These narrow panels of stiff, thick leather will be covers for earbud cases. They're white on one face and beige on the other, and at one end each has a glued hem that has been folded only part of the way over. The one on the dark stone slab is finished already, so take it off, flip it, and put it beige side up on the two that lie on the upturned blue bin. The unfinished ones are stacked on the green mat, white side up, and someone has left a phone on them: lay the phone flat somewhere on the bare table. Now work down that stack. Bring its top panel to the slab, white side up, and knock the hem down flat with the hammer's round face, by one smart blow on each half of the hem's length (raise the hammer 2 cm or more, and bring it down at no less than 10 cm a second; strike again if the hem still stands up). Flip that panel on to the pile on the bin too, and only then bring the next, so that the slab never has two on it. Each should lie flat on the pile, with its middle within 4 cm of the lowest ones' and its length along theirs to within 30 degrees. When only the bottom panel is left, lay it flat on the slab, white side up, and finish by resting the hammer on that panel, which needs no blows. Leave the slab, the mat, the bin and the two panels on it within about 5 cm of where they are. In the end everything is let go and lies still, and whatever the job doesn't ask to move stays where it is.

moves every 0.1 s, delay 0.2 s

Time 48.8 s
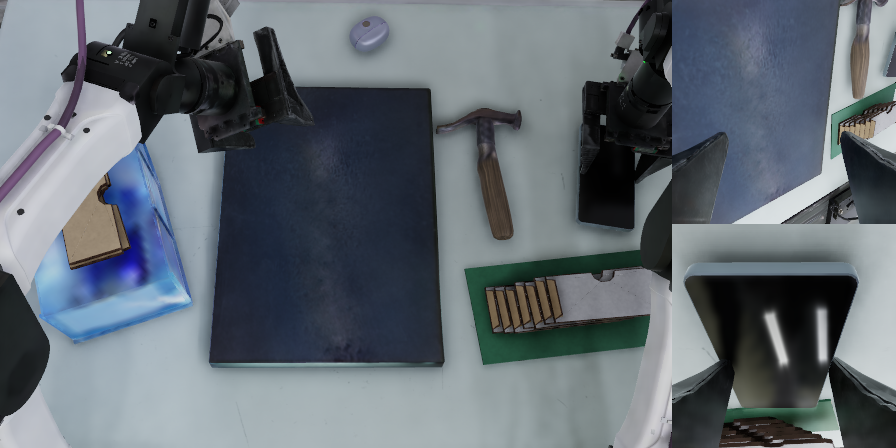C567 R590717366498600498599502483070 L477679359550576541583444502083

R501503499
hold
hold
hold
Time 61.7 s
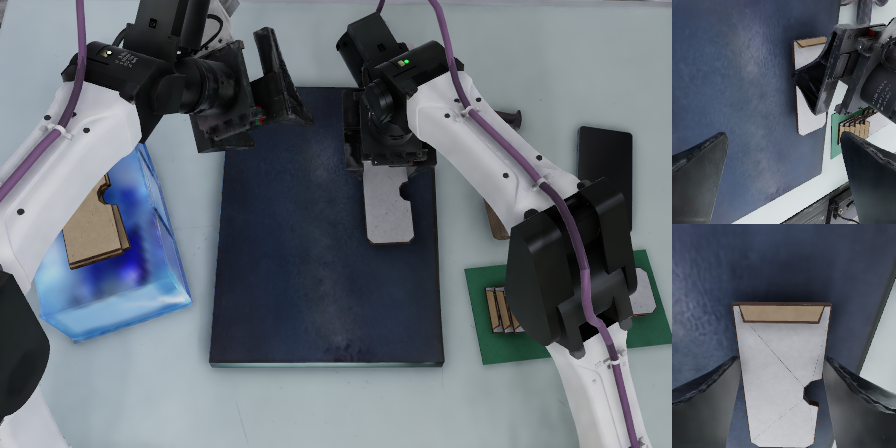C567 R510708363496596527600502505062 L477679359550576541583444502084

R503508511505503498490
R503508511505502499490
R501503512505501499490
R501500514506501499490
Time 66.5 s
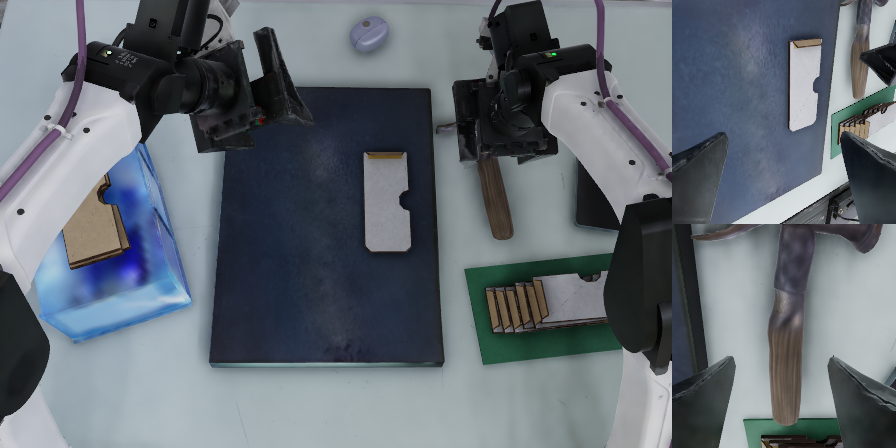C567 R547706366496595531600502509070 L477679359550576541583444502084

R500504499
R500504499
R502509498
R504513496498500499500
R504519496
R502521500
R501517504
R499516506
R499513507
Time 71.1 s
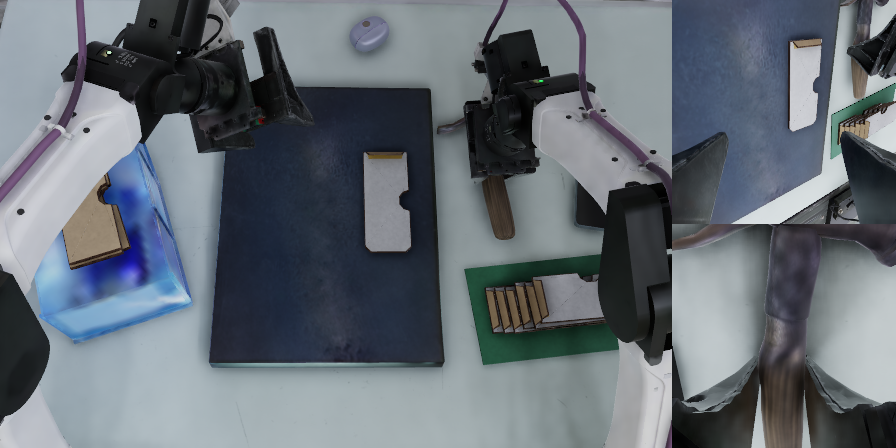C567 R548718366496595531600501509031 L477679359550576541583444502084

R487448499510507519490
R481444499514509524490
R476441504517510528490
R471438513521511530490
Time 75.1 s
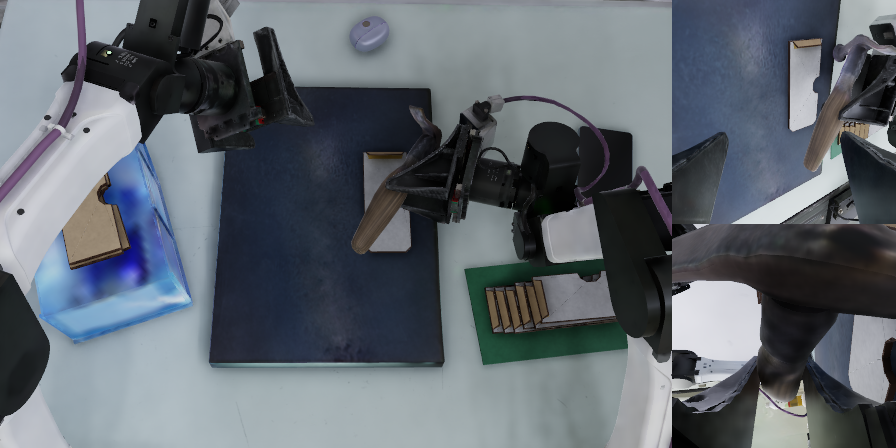C567 R508695349403508523507599493031 L477679359550576541583444502084

R512480510509504502490
R511487513506506501490
R505494509503505500490
R499501505500503499490
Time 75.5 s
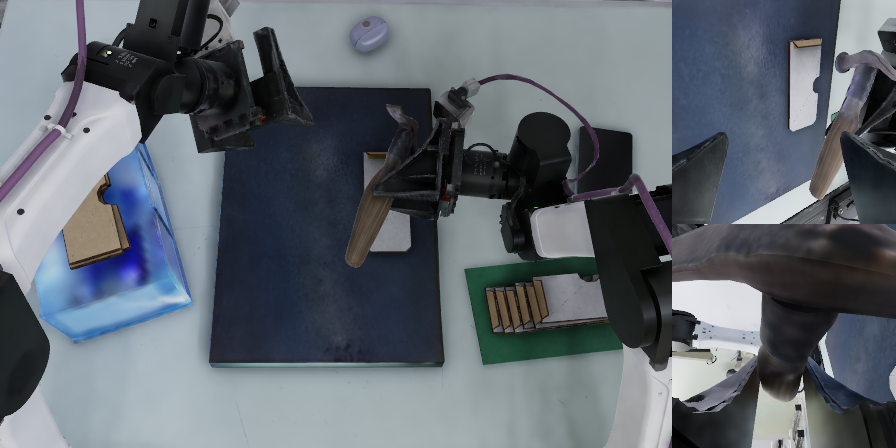C567 R506687345401502513503600505031 L477679359550576541583444502084

R498503503
R498503502
R498503502
R498502501
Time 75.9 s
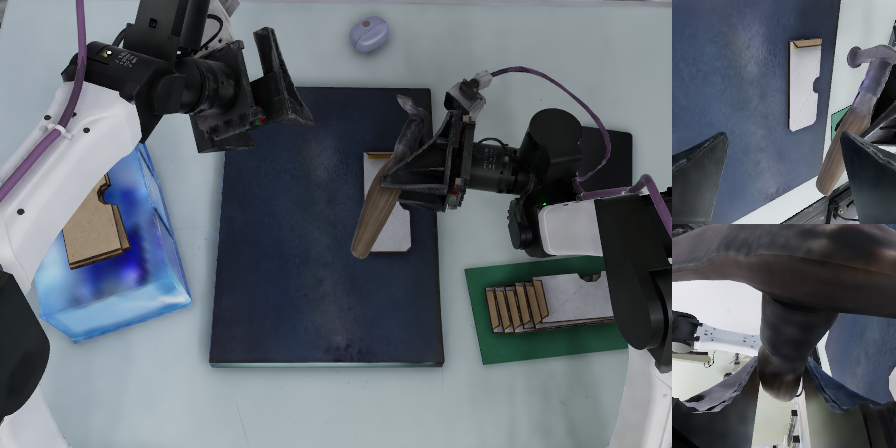C567 R508686347401502515503600507031 L477679359550576541583444502084

R498502500
R498501499
R498500499
hold
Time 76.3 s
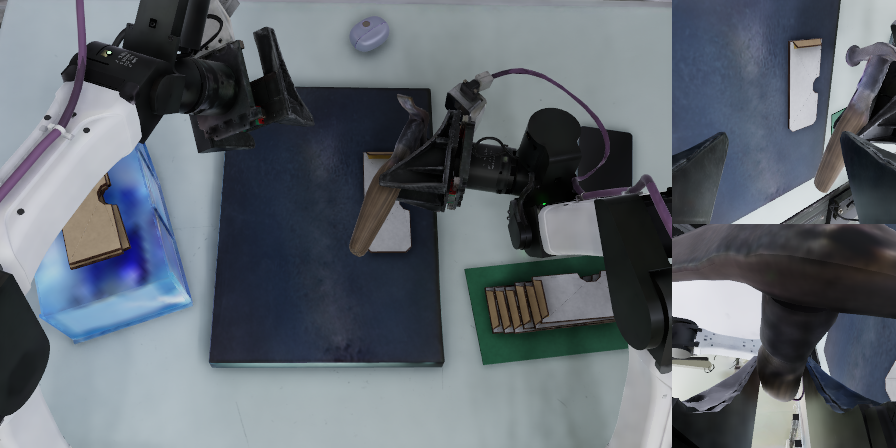C567 R507687348401503517504600505031 L477679359550576541583444502084

hold
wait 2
R504499501500502499490
R507498502501504498490
R515497505502510494490
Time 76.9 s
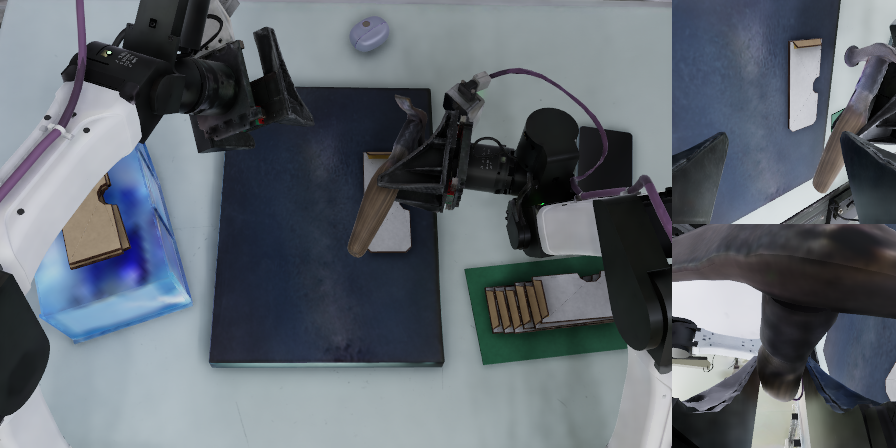C567 R507687348401503517504600506031 L477679359550576541583444502084

R522498508502515490490
R528503509501518485490
R533509511500520482490
R533518510498520479490
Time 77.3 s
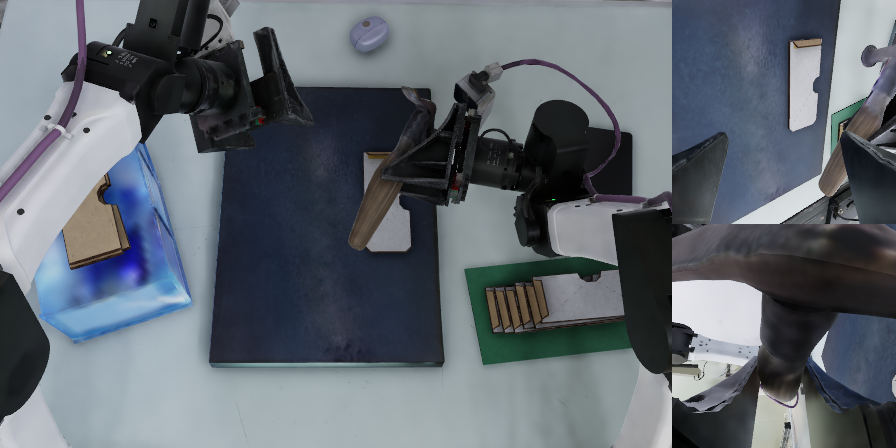C567 R509682349403506523509599511031 L477679359550576541583444502084

R533525508496519477490
R532530506494516475490
R532531505494515474490
R532528507494512473490
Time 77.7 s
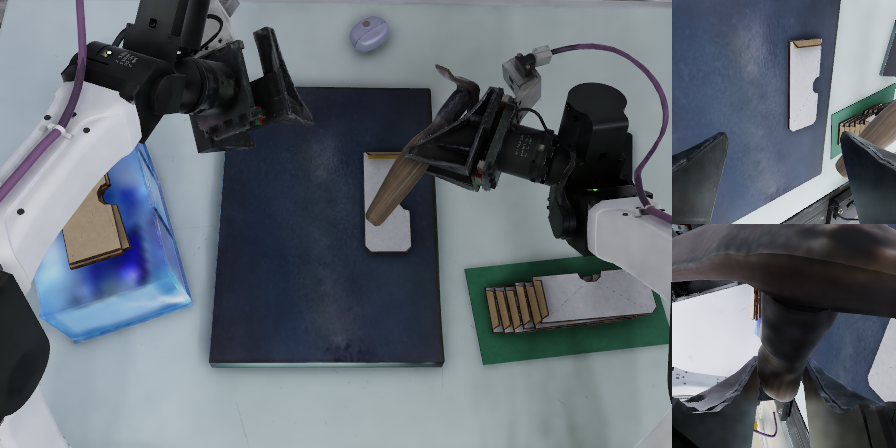C567 R518678353412520542529595514031 L477679359550576541583444502084

R532522509496510472490
R532519509497508471490
R533519507496507471490
R532521505495505471490
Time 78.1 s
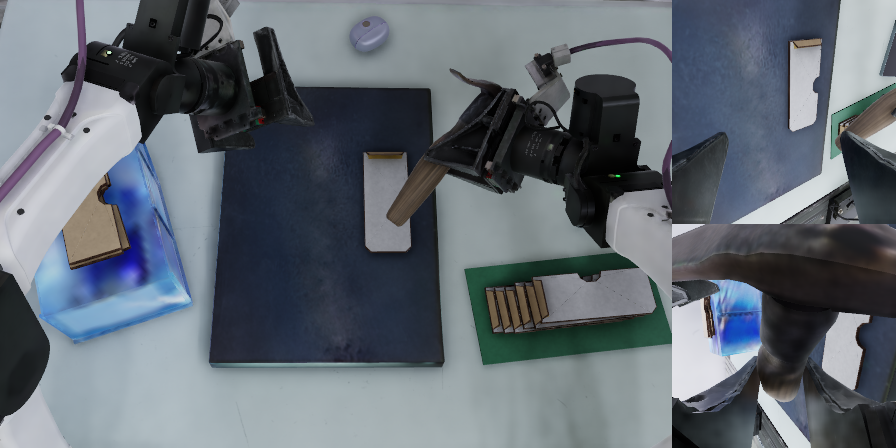C567 R525683355425542551552585507031 L477679359550576541583444502084

R532522504494503471490
R531523503493501471490
R531526503492500471490
R529532502490498471490
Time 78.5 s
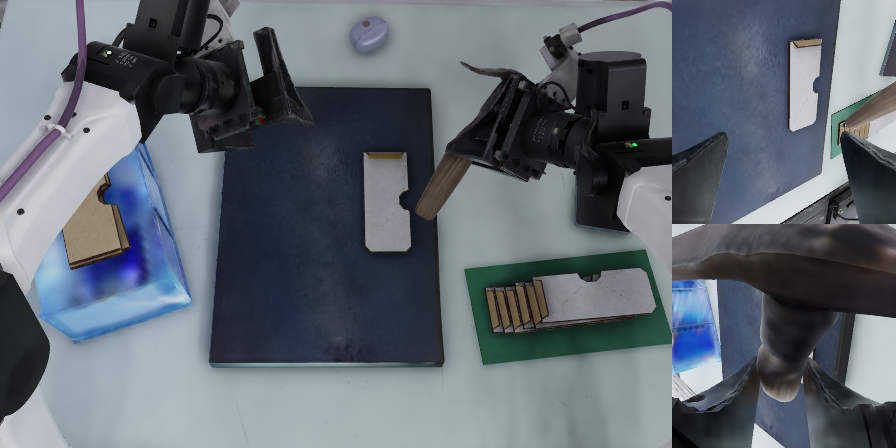C567 R533683358442560554574568504031 L477679359550576541583444502084

R527538501487497471490
R526542499485496471490
R526540498485495471490
R526537498485494472490
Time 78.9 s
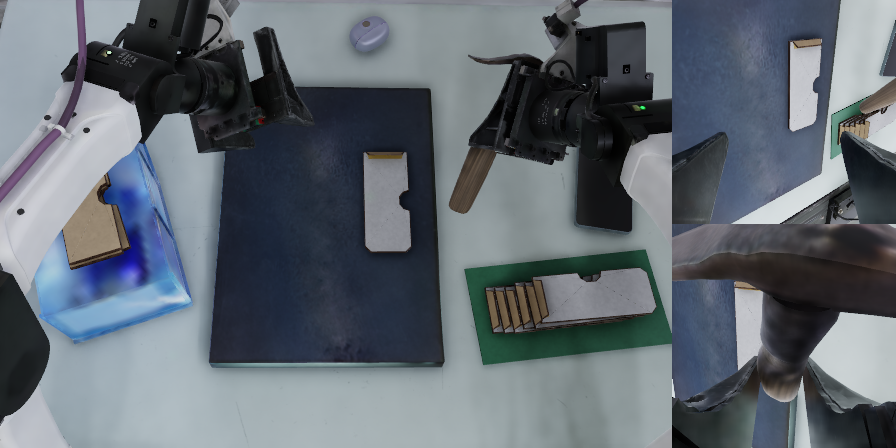C567 R540684361459575552589546504031 L477679359550576541583444502084

R524534497486494475490
R521531496487495479490
R518530494487496482490
R516528494488496485490
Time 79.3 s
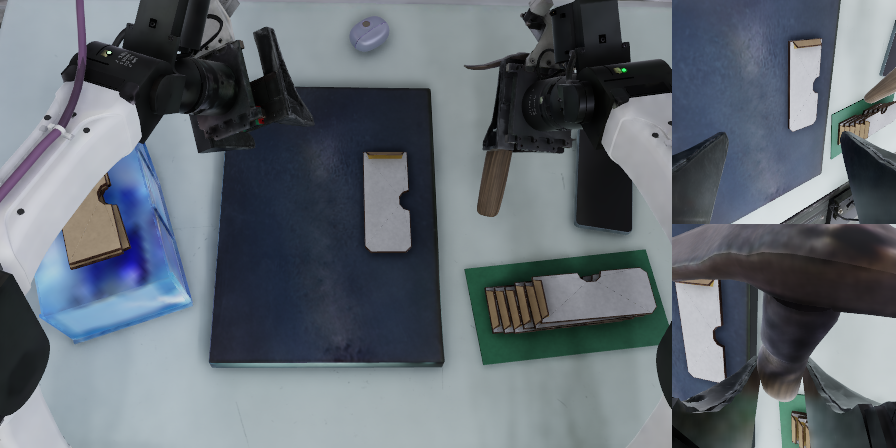C567 R546689363475586544597524507031 L477679359550576541583444502084

R515527495488497486490
R514527496489497487490
R513526496489497487490
R512526495489498488490
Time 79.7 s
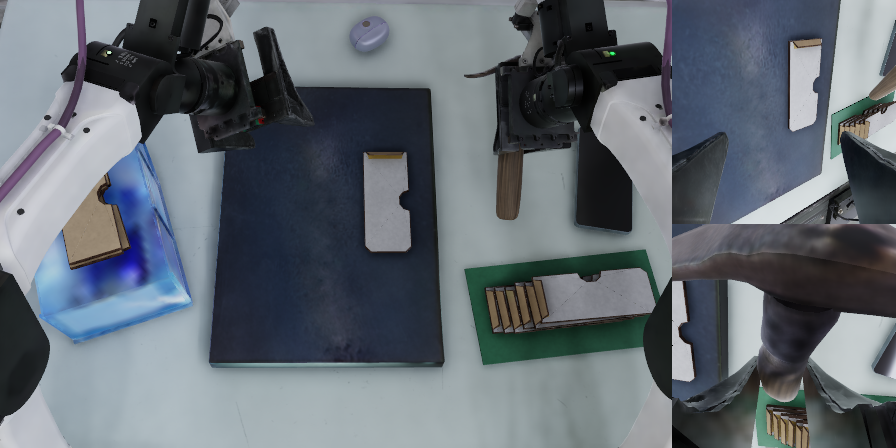C567 R549691363485591539599512511031 L477679359550576541583444502084

R510524495490499491490
R508522494491500494490
R506521493492501495490
R505520494493501496490
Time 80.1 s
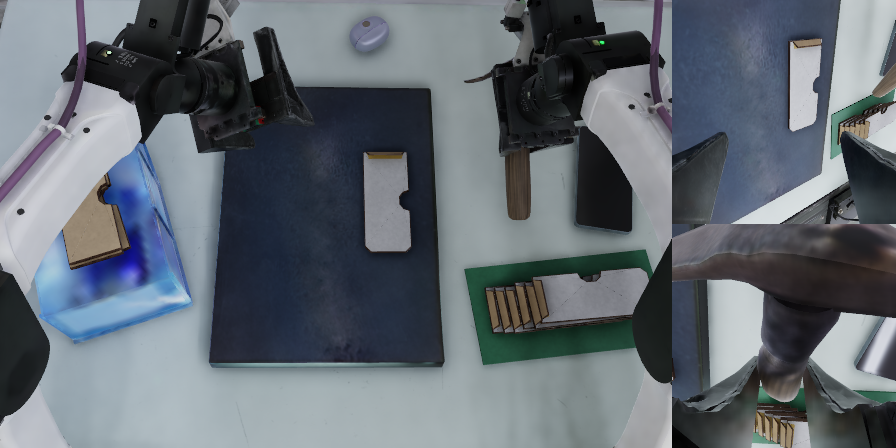C567 R551693363491593535599504514031 L477679359550576541583444502084

R504520495493502497490
R504520495493502498490
R503518495494502498490
R502513496495501499490
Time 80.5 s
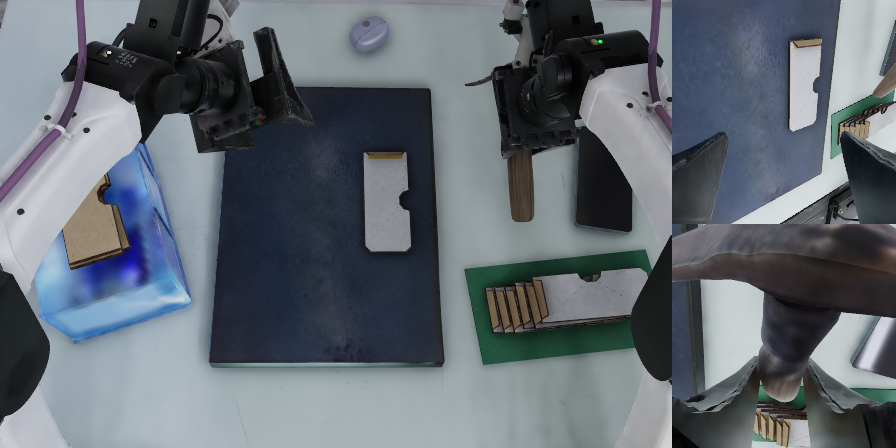C567 R552694363493594533599502515031 L477679359550576541583444502084

R502505497
hold
hold
hold
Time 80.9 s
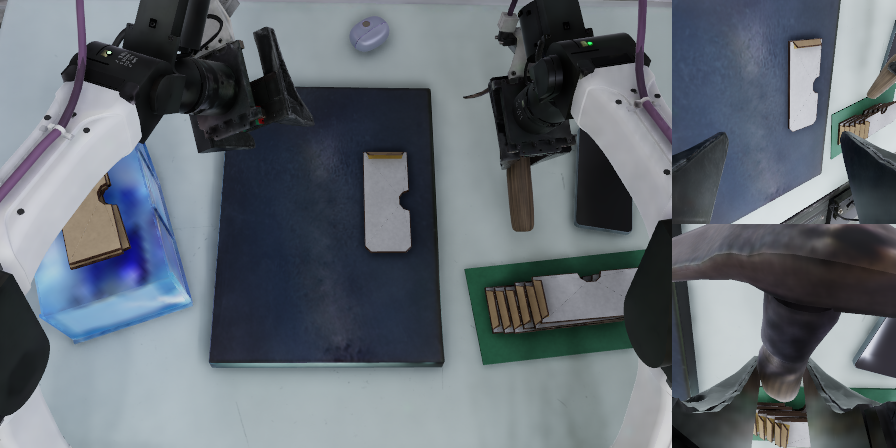C567 R552699362495596528599501514031 L477679359550576541583444502084

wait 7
R499502500
R499507500
R499514501
R499522502
R499529504
R499534506
R499535508
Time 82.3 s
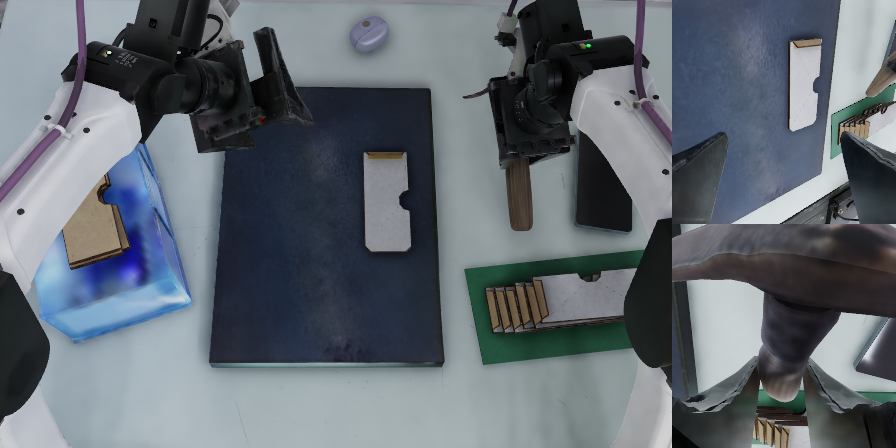C567 R552700362495595529599501514031 L477679359550576541583444502084

R498536509
R498534506
R499530505
R499527502
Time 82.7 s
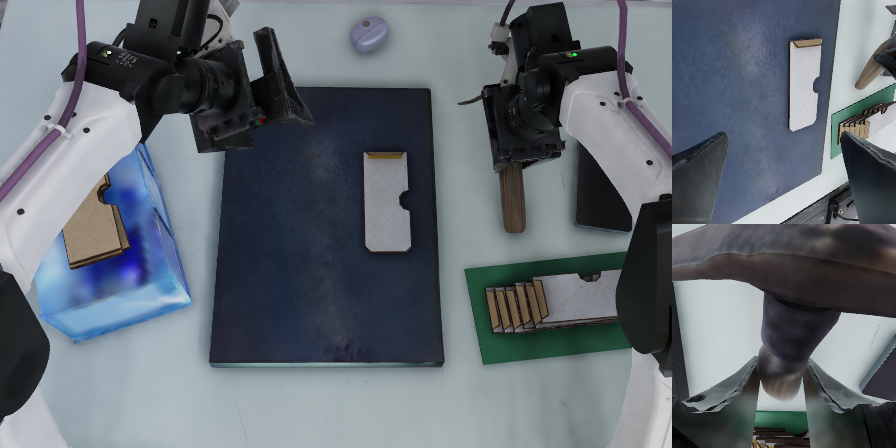C567 R552707365495595529599501514031 L477679359550576541583444502084

R500527500
R500526498
R500526497
R500524497
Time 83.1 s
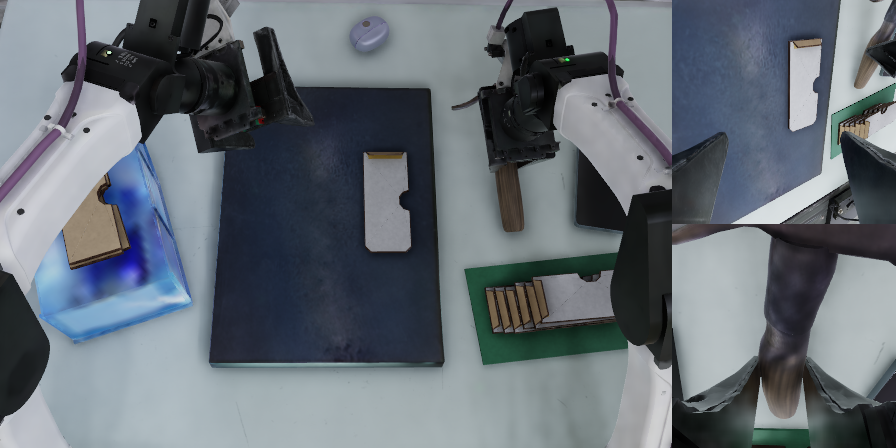C567 R552711367494595530599501514031 L477679359550576541583444502084

R500523497
R500522497
R500520496
R500518496
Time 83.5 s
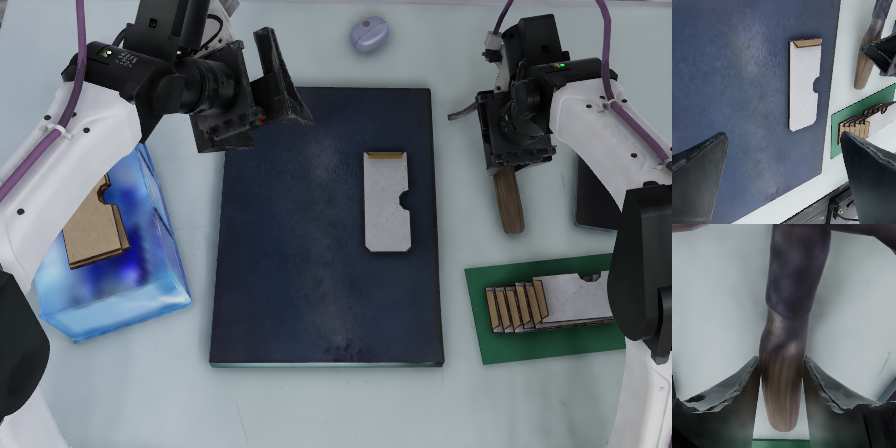C567 R551714367494595530599501514031 L477679359550576541583444502084

R501517495498500500539
R501516495498500500539
R501517494498500499532
R501517490496500499500
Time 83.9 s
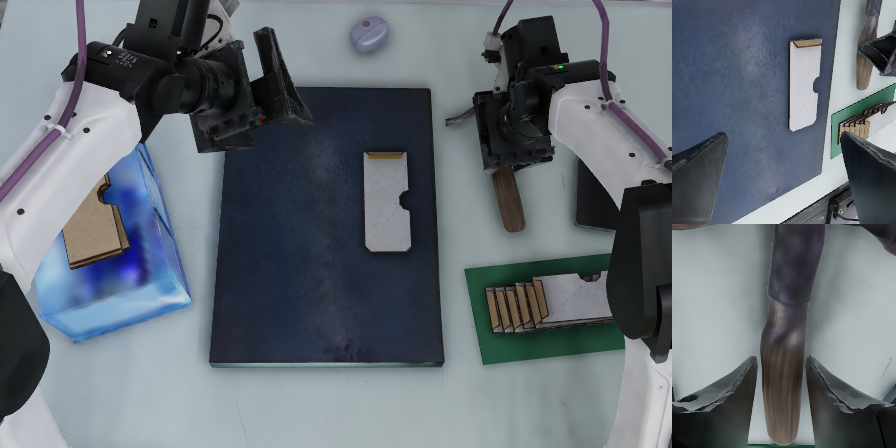C567 R551714368494595532599501514052 L477679359550576541583444502084

R501516489496500499500
R502512492496501499500
R501508496
R501505498
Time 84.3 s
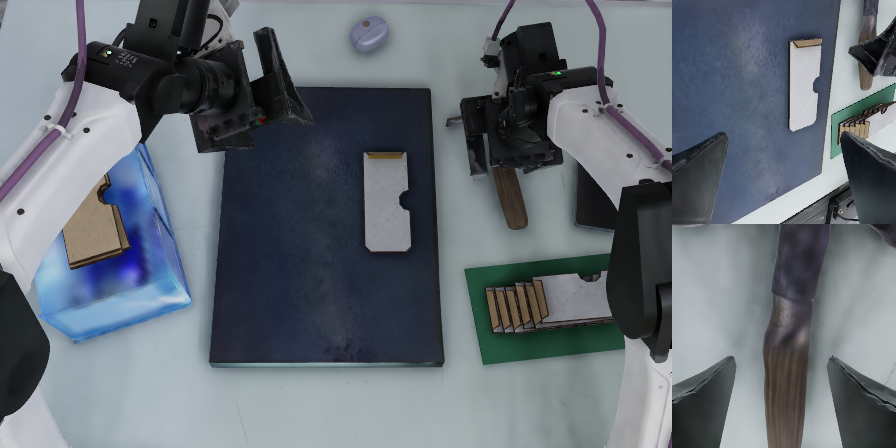C567 R552717367494595531599501514069 L477679359550576541583444502084

R501502499
R501502499
R501502499
R501502499
R501502499
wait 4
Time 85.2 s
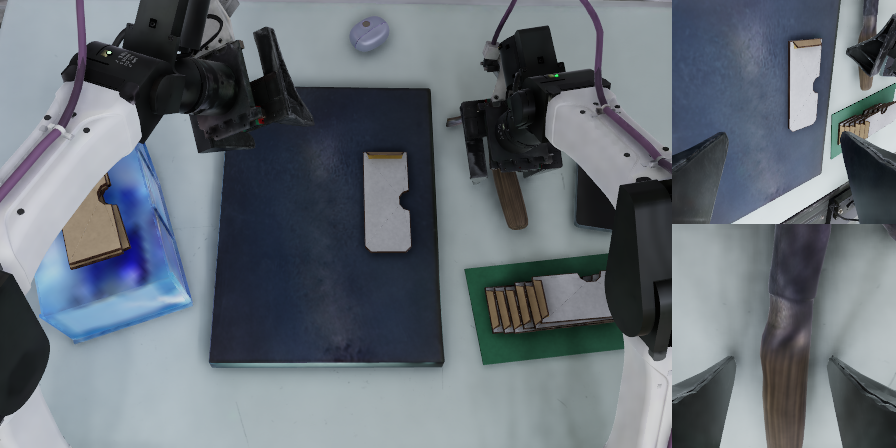C567 R552718367495595530599501513069 L477679359550576541583444502084

R500501498
hold
R500501502500500500486
R501501506501500500486
R501501506501500500460
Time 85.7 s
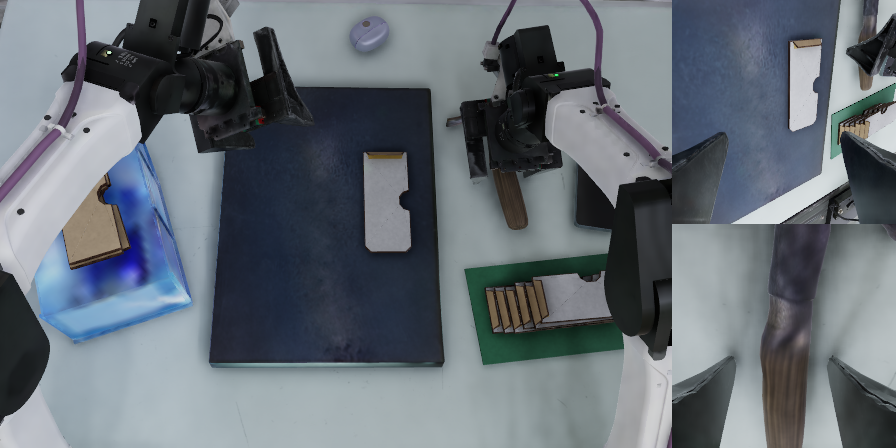C567 R552718367495595530599501513067 L477679359550576541583444502084

R501501504500499500461
R500501502500499501471
R500502501500499501488
R500502501500499501487
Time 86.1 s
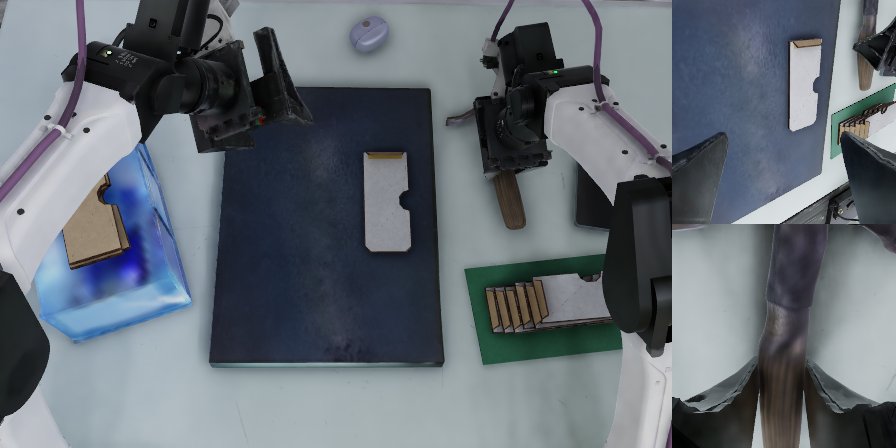C567 R552718368495595530599501513031 L477679359550576541583444502084

R500502501500499501487
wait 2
R500498501
R500495501
R500486501
R500478500
R500470500
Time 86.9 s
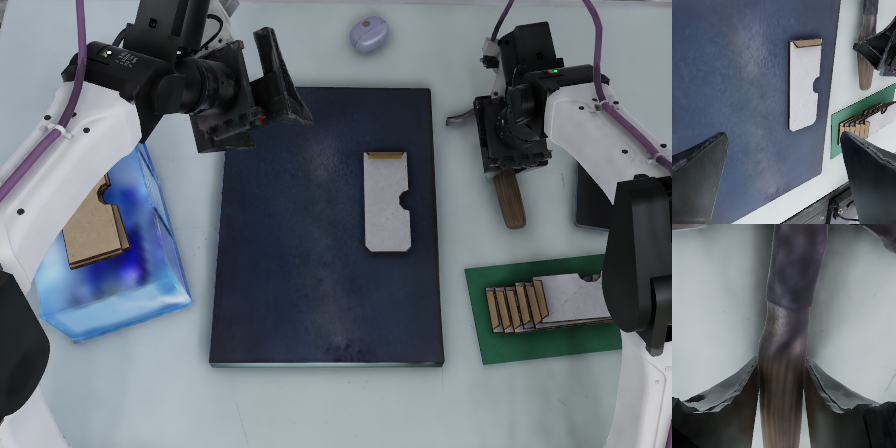C567 R552718368495595530599501513031 L477679359550576541583444502084

R500462500
R498460502
R497460506505499501490
R496464509507499501490
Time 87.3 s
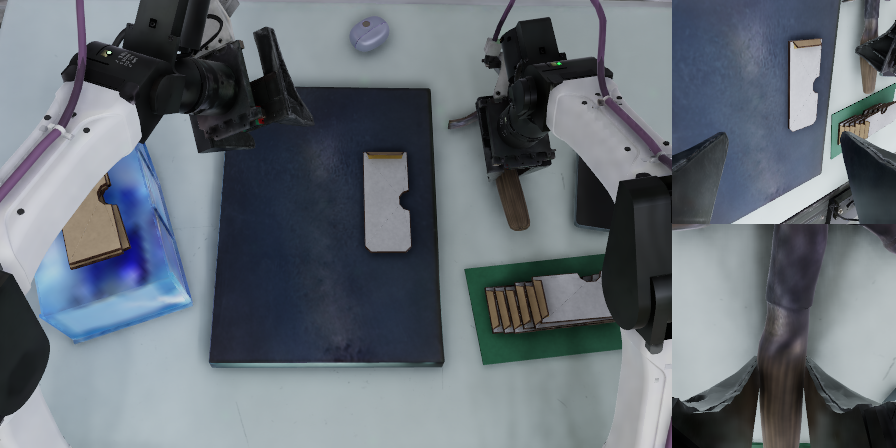C567 R552716366495597525599501513031 L477679359550576541583444502084

R496467510508499501490
R496468511509499501490
R496468513509499501490
R496468514510499501490
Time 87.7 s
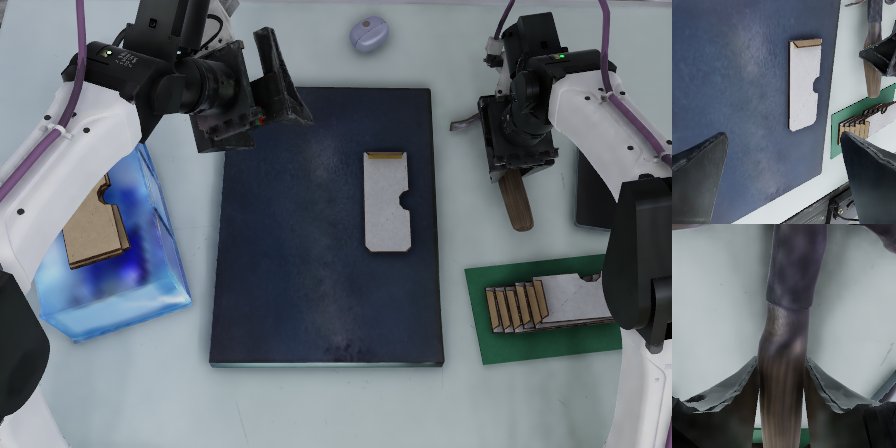C567 R553715365496598522599501513031 L477679359550576541583444502084

R496468514510499501490
R496470513510499501490
R497472511509500501490
R498475509508500501490
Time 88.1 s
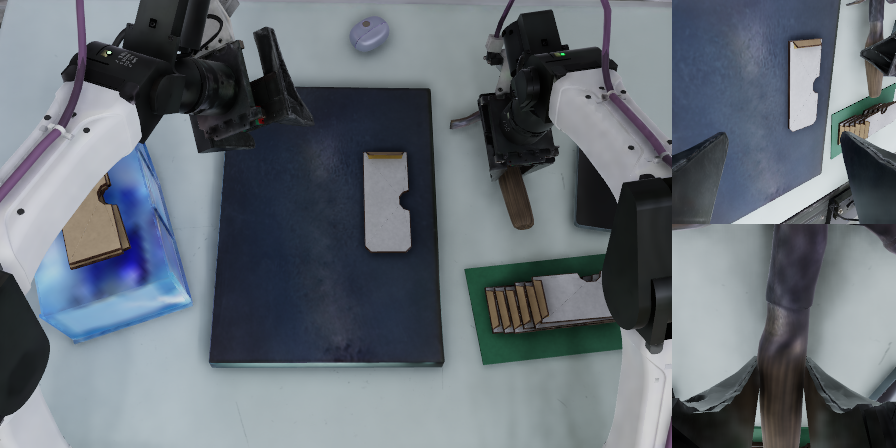C567 R553714365496597523599501513031 L477679359550576541583444502084

R499482508506500501490
R499492505503500500490
R500501502
R500507500
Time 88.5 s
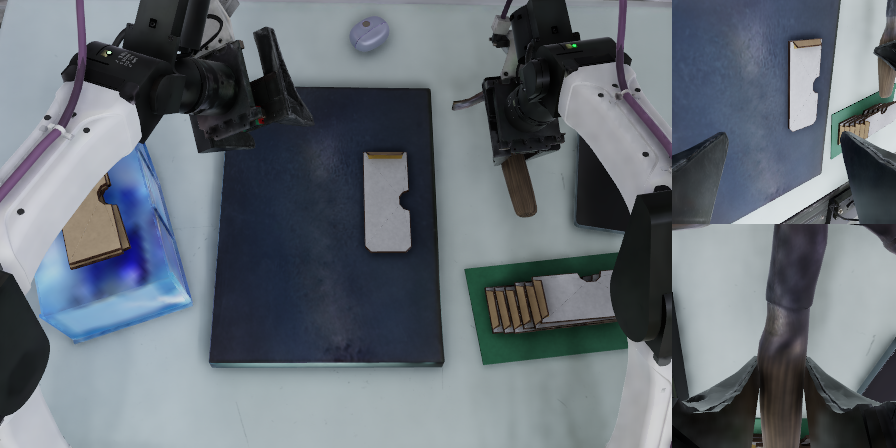C567 R552706368494595530599502513031 L477679359550576541583444502084

R500507499
R500507499
R500507499
R500507499
R500507499
R500507499
R500506499
R500506499
R500504499
hold
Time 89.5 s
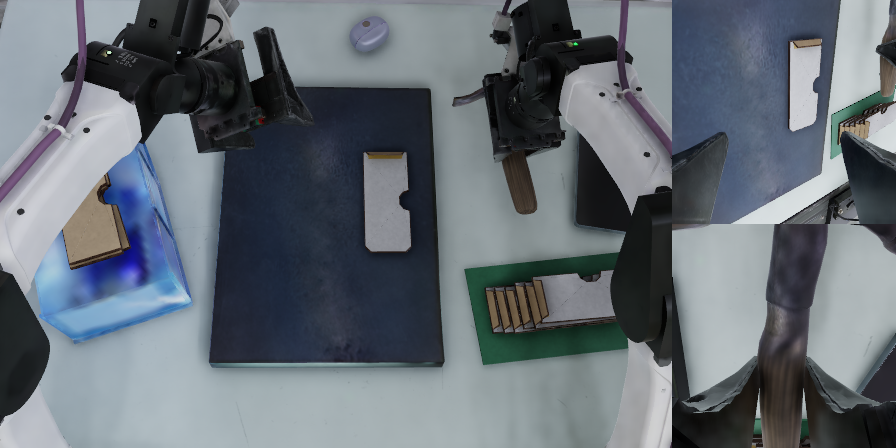C567 R552706368495595530599501513031 L477679359550576541583444502084

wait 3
R497497499501501503490
R495495498502502505490
R490489496505504511490
R485483492507507517490
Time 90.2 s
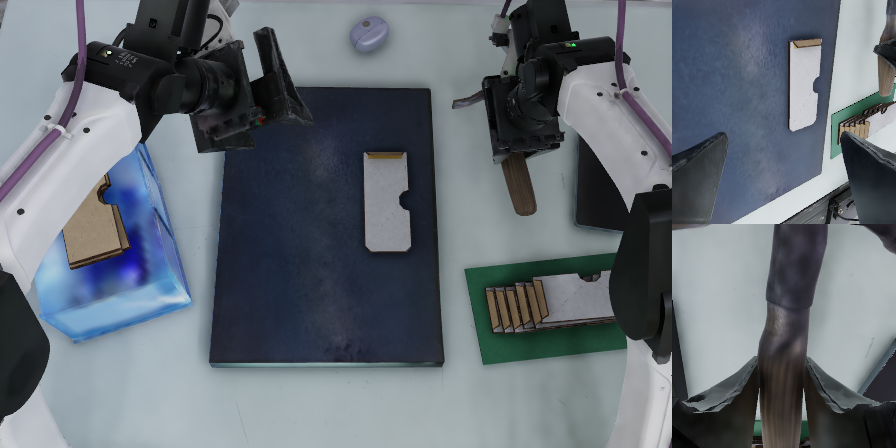C567 R552707368495595530599501513031 L477679359550576541583444502084

R481474489508509523490
R478461493512510527490
R475454498514510529490
R475456499514510531490
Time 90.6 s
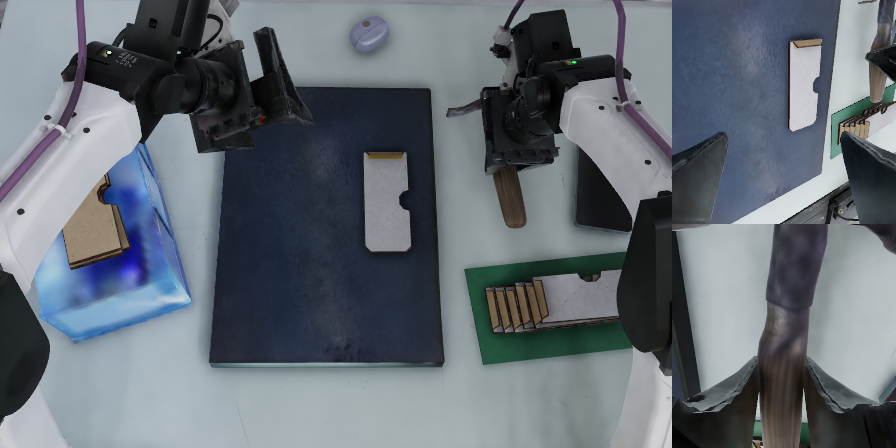C567 R549708364487594531599511509031 L477679359550576541583444502084

R474460497512509532490
R473464495510508533490
R472465494509506533490
R471463495509504534490
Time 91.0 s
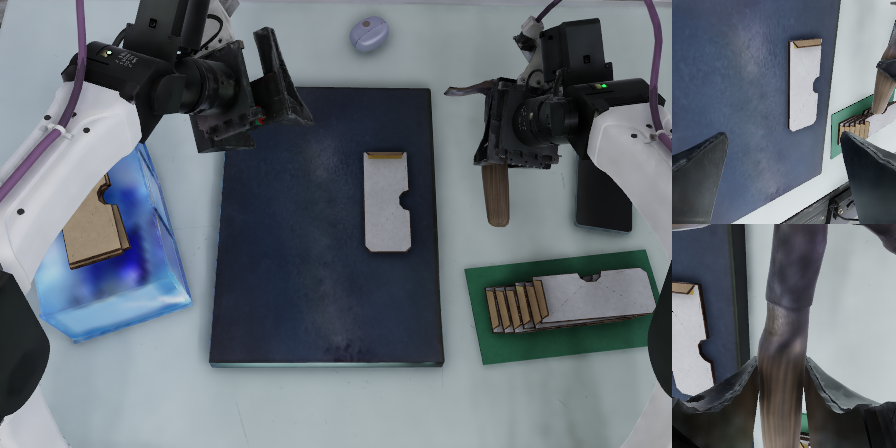C567 R544699363469585543594533502031 L477679359550576541583444502084

R470461496509502534490
R469460495509501535490
R469461494509499535490
R469462492508497535490
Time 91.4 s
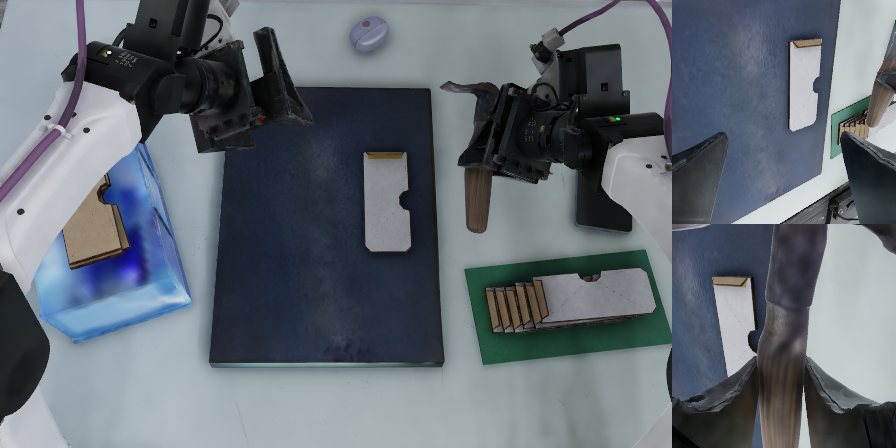C567 R537696360452573548583556497031 L477679359550576541583444502084

R469463491508494535490
R469463491508492535490
R469464489507490535490
R469465487507488534490
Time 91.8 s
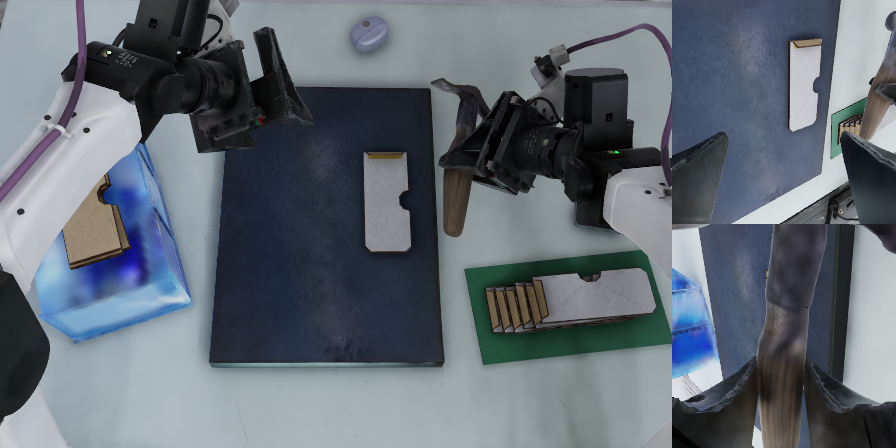C567 R530693357435557550565576497031 L477679359550576541583444502084

R468469485505485533490
R468477483504482532490
R469486481501480529490
R470490477500479525490
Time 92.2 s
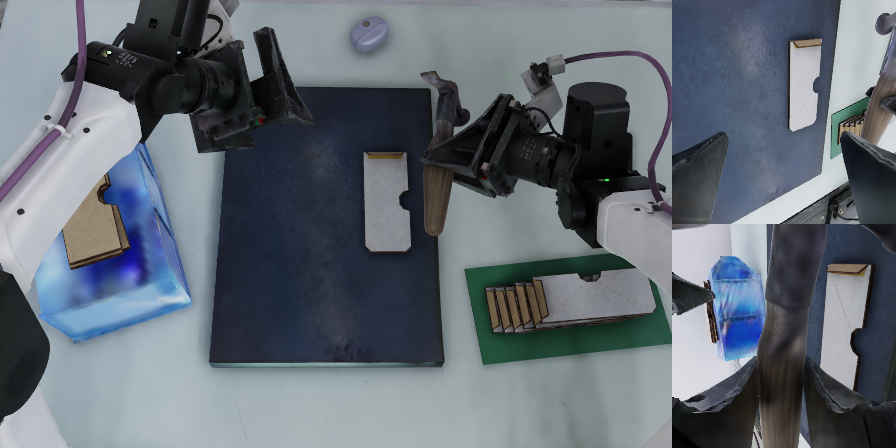C567 R523687356420535549542591503031 L477679359550576541583444502084

R475488477501480520490
R479485477503482517490
R484486479503483514490
R487490480503485512490
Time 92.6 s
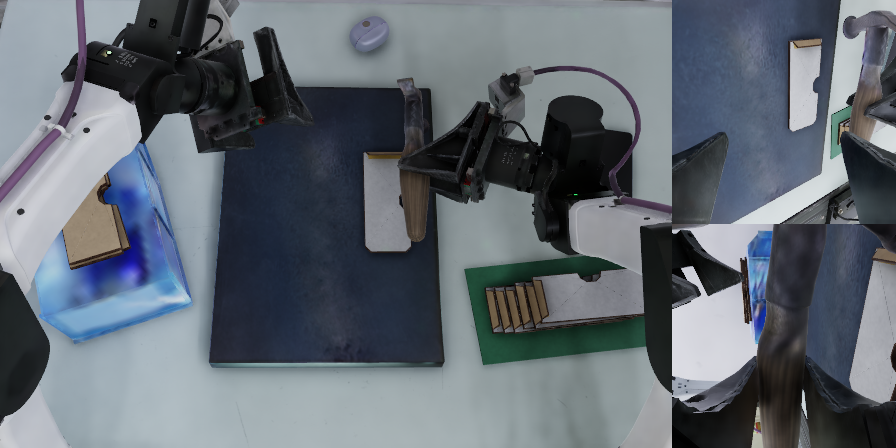C567 R515688354409519537521598503031 L477679359550576541583444502084

R489493481501486510490
R490494483501487508490
R491493484502488507490
R491493485502488507490
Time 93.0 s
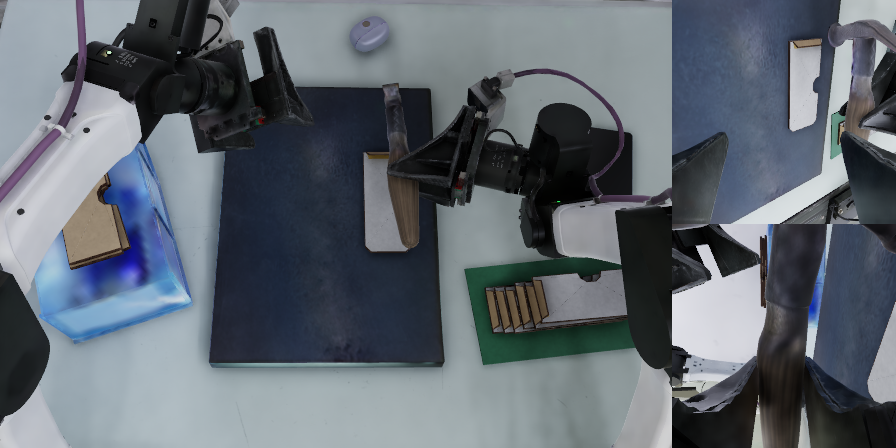C567 R511688352405509529511599504031 L477679359550576541583444502084

R493492488503489506490
R495492490503491505490
R498491491504493503490
R499491492504494502490
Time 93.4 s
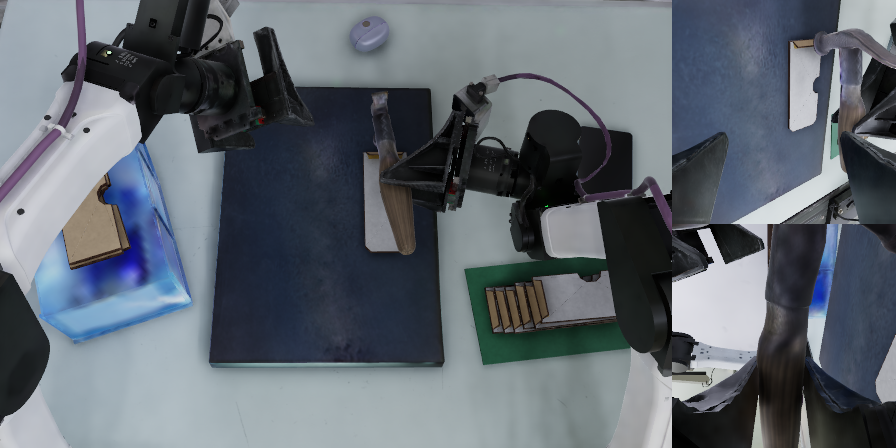C567 R508689349403505522506600503031 L477679359550576541583444502084

R499493493503495502490
R499493494503495502490
R499494495503496501490
R500497496502497501490
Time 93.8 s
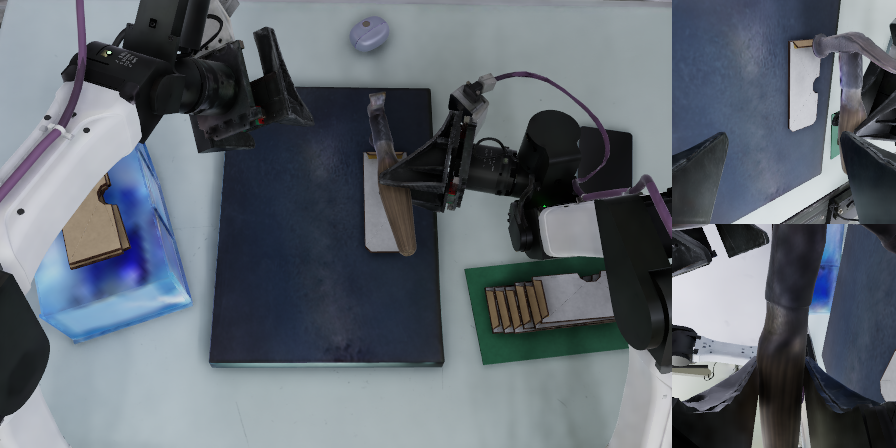C567 R508687349402503520504600505031 L477679359550576541583444502084

R500499498
hold
hold
R500502501
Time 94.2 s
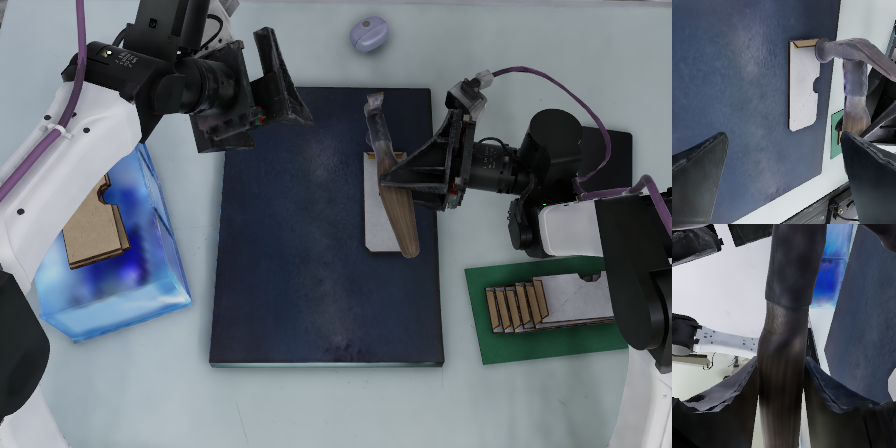C567 R508686347401501516503600508031 L477679359550576541583444502084

R500502501
R500502501
R500502501
R500502501
R500502501
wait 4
R500516500
R500531500
R500531500
R500535500
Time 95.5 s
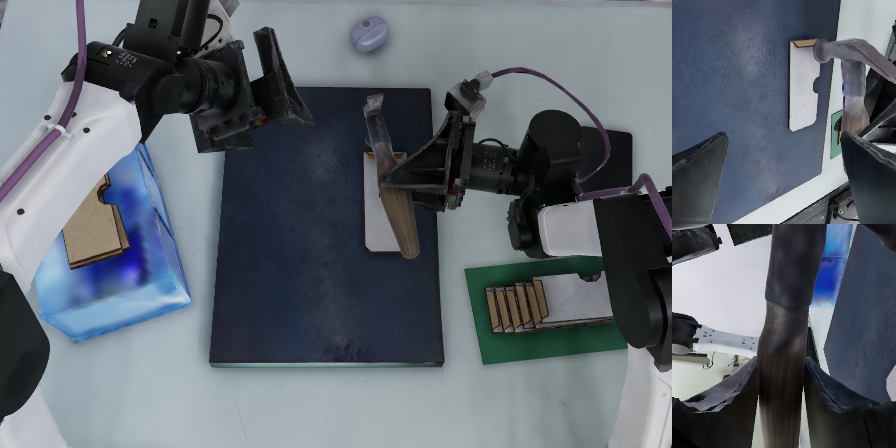C567 R507688347401501516503600507031 L477679359550576541583444502084

R500532500503501500490
R500533500503501500490
R500509499
R501482498496501499490
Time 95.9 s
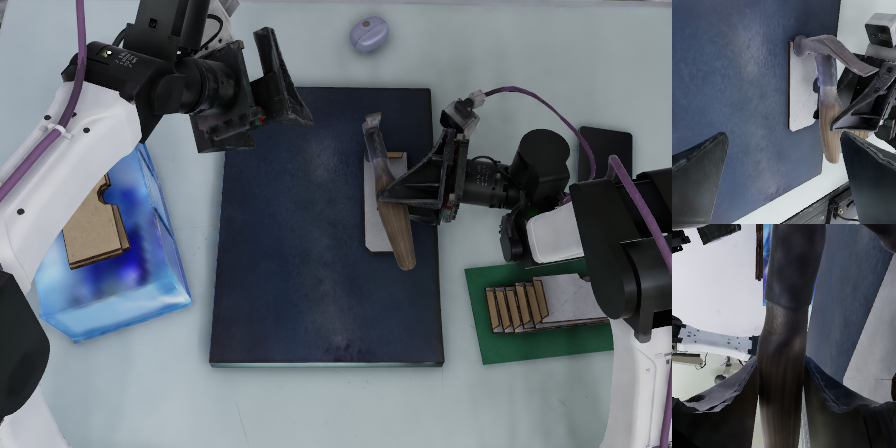C567 R507698347401501516502600509031 L477679359550576541583444502084

R519464498493501499490
R537451497493501499490
R535457498
R527470498
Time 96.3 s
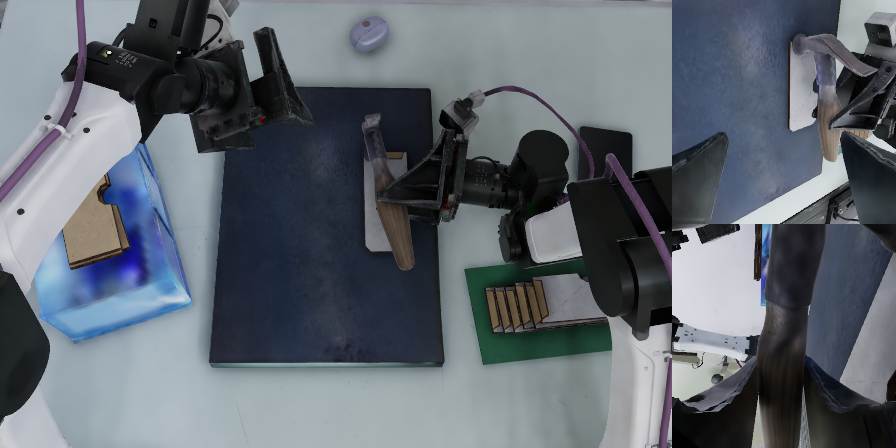C567 R508696347401501516503600508031 L477679359550576541583444502084

R511504494
R501529490496496499490
R500531490497496499490
R500540491498497499490
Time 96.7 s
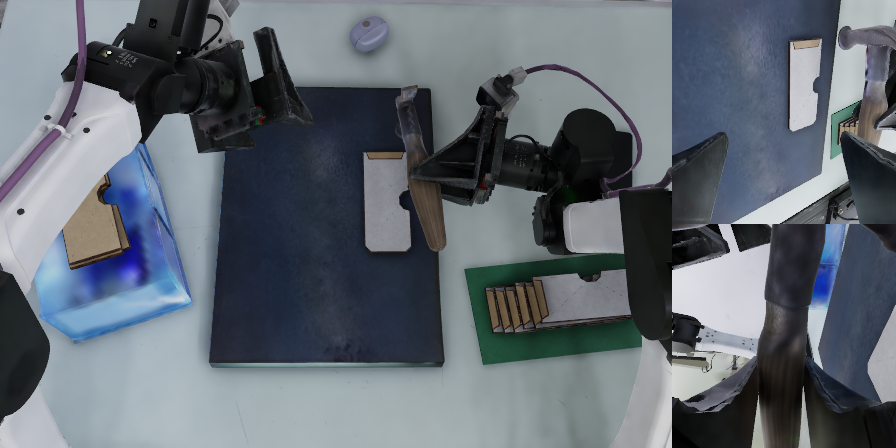C567 R517687350402501520502600509031 L477679359550576541583444502084

R501540492
R501537493504498500490
R501507494503498500490
R501482494497499500490
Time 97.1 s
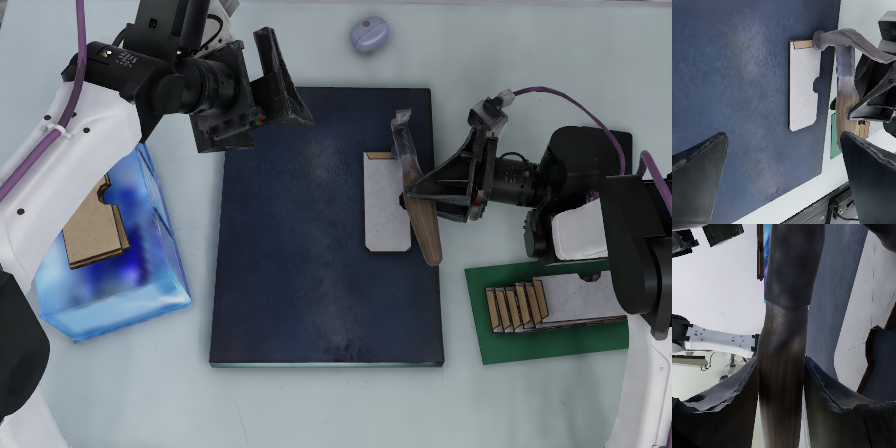C567 R516698349402501518503600508031 L477679359550576541583444502084

R501464495493500499490
R501450494493500499490
R504455498498504498490
R508470501500507496490
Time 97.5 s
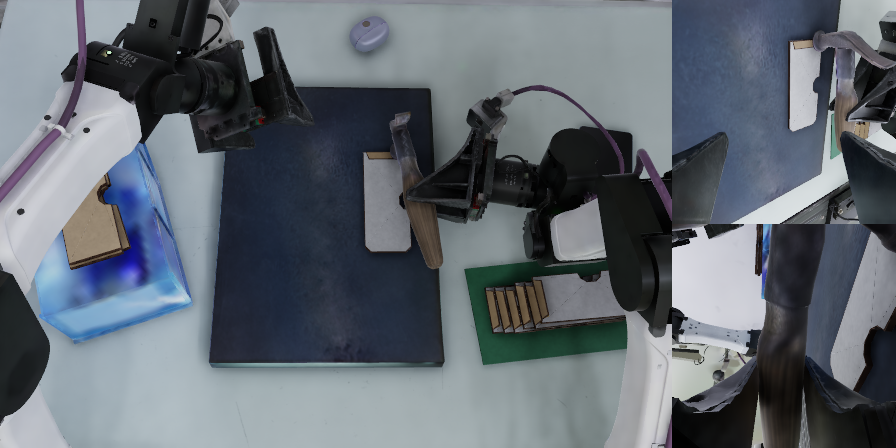C567 R516696348401501516502600508031 L477679359550576541583444502084

R515490505500513491490
R521502509499519487490
R526504511501521483490
R529501513504521480490
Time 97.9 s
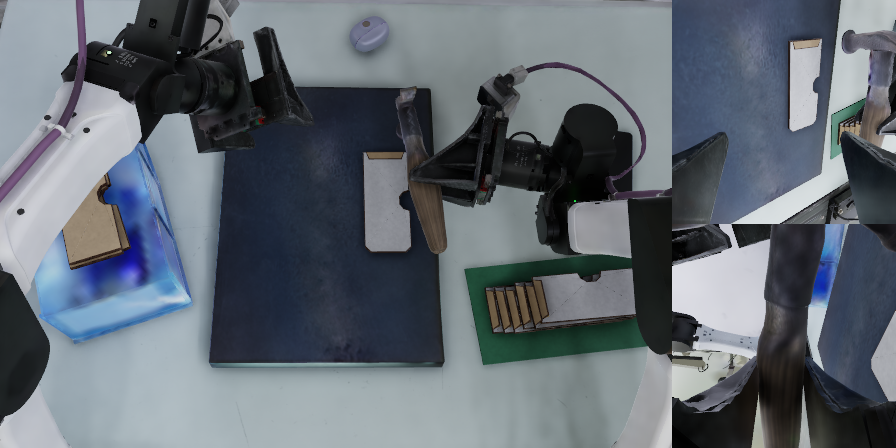C567 R517685349403504522506599509031 L477679359550576541583444502084

R529503513505519476490
R528507510504517474490
R527510510502514472490
R527508511503511471490
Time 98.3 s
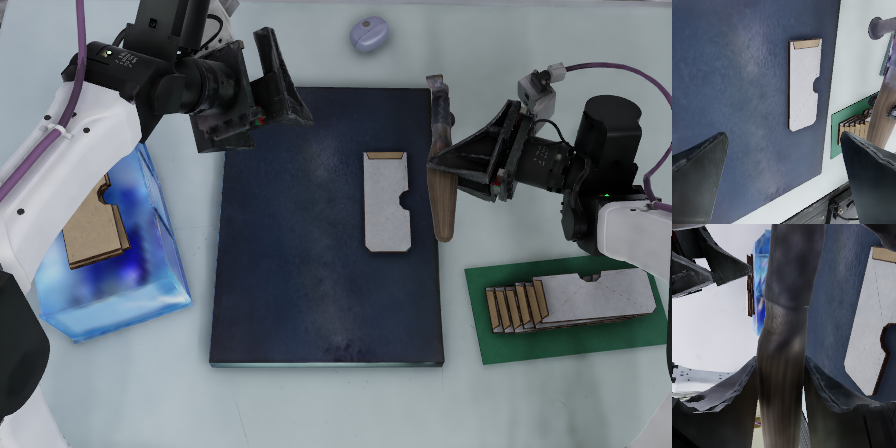C567 R524686353411521541526596507031 L477679359550576541583444502084

R528505512503508470490
R528504510503506470490
R527505508502504469490
R526506506502502469490
